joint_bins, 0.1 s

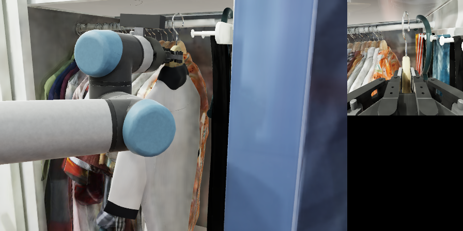R joints -217 -100 103 -181 -54 3, 589 -86 821, 100 -1 -4, -1 -100 -7, 12. Camera -130 -414 838, 89 40 -21, 40 -91 0

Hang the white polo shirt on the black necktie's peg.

125 128 128 127 132 129 0
